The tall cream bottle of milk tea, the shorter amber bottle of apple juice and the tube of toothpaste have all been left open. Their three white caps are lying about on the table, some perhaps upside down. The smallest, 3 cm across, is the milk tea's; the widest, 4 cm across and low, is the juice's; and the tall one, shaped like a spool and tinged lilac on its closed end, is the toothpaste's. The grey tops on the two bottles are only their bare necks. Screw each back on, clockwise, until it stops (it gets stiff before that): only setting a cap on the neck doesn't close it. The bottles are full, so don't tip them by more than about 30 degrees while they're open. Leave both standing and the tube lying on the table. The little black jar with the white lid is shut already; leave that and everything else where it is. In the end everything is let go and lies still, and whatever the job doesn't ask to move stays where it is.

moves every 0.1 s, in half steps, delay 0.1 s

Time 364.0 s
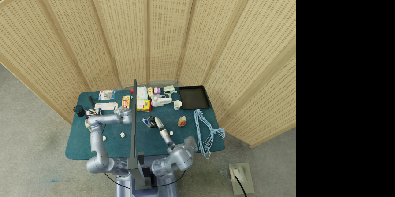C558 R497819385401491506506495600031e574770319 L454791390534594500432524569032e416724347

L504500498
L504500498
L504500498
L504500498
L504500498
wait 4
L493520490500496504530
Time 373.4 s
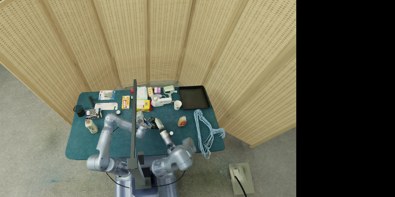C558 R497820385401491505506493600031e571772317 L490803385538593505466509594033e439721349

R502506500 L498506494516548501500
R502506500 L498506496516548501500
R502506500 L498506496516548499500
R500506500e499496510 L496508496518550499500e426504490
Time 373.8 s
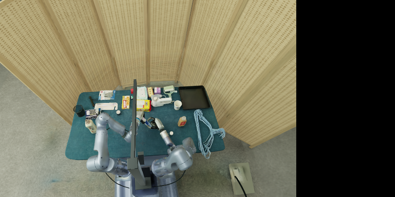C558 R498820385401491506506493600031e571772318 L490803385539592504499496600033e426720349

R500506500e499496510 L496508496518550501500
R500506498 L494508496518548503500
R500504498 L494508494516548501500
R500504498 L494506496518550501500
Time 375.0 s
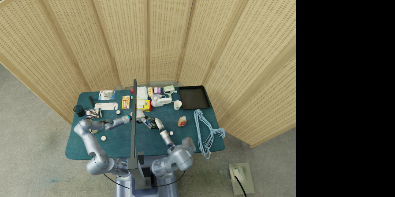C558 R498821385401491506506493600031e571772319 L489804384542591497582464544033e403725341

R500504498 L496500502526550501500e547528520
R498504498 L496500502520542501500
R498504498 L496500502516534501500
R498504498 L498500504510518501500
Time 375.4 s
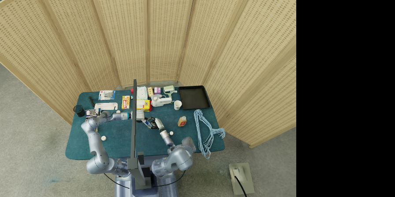C558 R498821385401491506507493600031e571772319 L489805384541591496591460513033e411728344

R498504498 L498500502506506500500
R498504498
R498504498 L498498504
R498504498 L498498504
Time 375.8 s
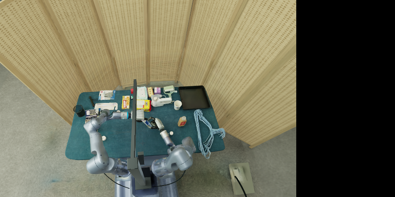C558 R498821385401491506507493600031e571772319 L489805384540591497591460510033e413731345

R498504498 L498498502
R498504498
R498504498
R498504498
R498504498
R498504498
R498504498
R498504498
R498504498 L500498502500500500531
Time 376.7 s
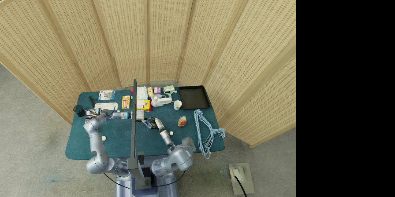C558 R498821385401491506507493600031e571772319 L489805384540592497591460509033e413730345

R498504498 L500500502500500500531
R498504498 L500500500498500500516
R498504498 L502502494498500500505
L502502494
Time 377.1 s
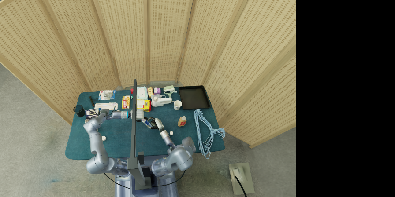C558 R498821385401491506506493600031e571772319 L489804385540592498591460510051e413730345

hold
hold
L498500502494488498500
L498498500490476495500
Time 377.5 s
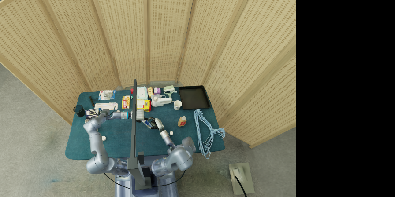C558 R498821385401491506506493600031e571772319 L489804384541591497591460513051e411729344

L496498502484460497500
L498498502480450501500
L496500502478448503500
L496500502476450503500
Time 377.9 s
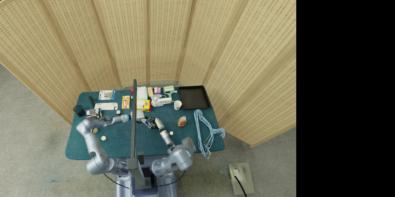C558 R498821385401491506506493600031e571772319 L489804385542591501582462544051e402725340

L496500500474448501500
L498500496474448499500
L503502488468448496500
L504502492468444496500
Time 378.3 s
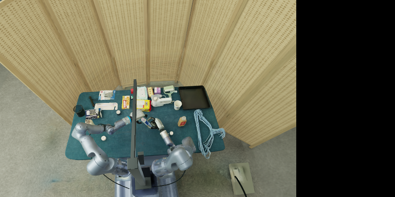C558 R498821385401491506506493600031e571772319 L489803386540592503566469569051e396727336

L498504494468442500500
L492508496470440502500
L494506498474444503500
L500504494476450503500
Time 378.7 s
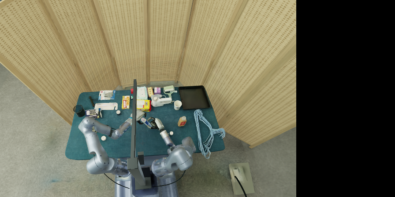C558 R498821385401491506506493600031e571772319 L489804385540592501529487595051e409722344

L502500494480460503500
L502502494484468501500
L500502496492484500474
L500502494496496500474
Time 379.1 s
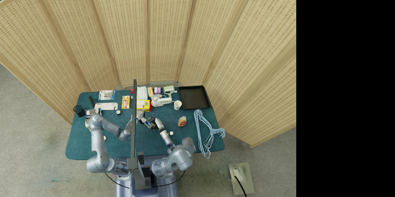C558 R498821385401491506506493600031e571772319 L489803385539592500507497600046e420721348

L502500494498500500488
L502500496
L502500496
L502500496
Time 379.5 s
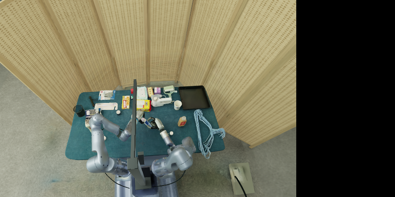C558 R498821385401491506506493600031e571772319 L489804385539592500506497600032e419721347

L502500496
L502502496504514500500
L502504496510526501500
L502504496516540499500
L502502496520548499500
L500502496520550501500
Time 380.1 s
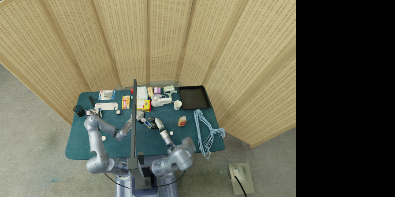C558 R498821385401491506506493600031e571772319 L489804385539592500531487594032e410721344

L500504496520550501500
L500504498522552501500e430528458
L498504498522552501500
L502498498522546501500
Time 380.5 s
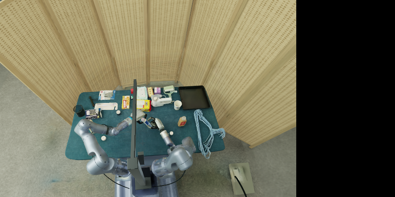C558 R498821385401491506507494600031e571772319 L489804385540592499557476578032e399724339

L494504502516530505500
L494504506518530505500
L494504504514524503500
L496504504524538505500
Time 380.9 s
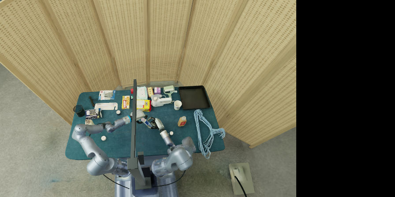C558 R498821385401491506507493600031e571772319 L489804384540592498574469560032e396728335

L496502504524548503500
L496500502530554504500
L498500502528552501500
L500500502520542499500
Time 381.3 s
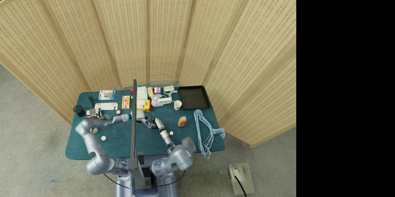C558 R498821385401491506507493600031e571772319 L489805385539592499589463526032e404726341

L502500500516534501500
L502500500510518501529
R498502498 L502500500504506500529
L500500498500502500515
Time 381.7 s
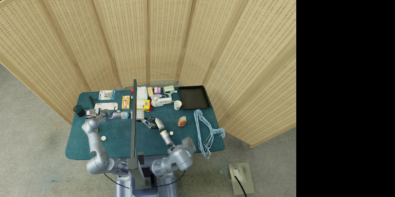C558 R498821385401491506507493600031e571772319 L489804385539592500592462510050e410729344

L500500498500502500505
hold
L500504496
hold
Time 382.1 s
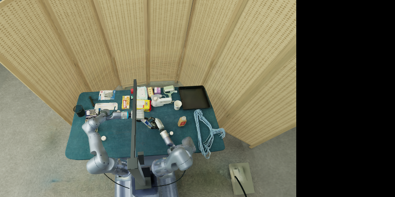C558 R498821385401491506506493600031e571772319 L489804385539592500592461510052e410729344

hold
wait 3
L490480501
L478460505
R508498492500496492500 L458440496500488500500
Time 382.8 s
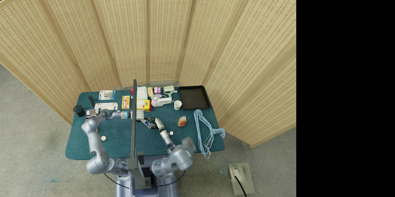C558 R498821385401491506506493600031e572771319 L487801385539592499592462510052e407725342

R519496487501494484500 L447436479500478500500
R523500477503490474500 L417460472496464502500
R519500471506488466500 L399484469494454502500
R512500465508486466500 L389518468490452505500
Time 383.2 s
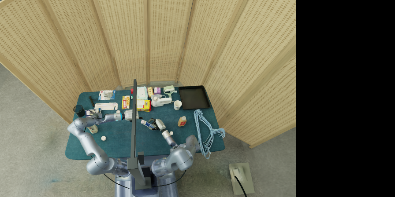C558 R501823381400509500499491600031e578766320 L475793379538592505589462525052e395713335

R506498464508488468500 L391536474490456505500
R502502464508488468500 L391552478490458507507
R498500464506488468500 L393558477488458507507
R498504464506486468500 L393562477488460509505
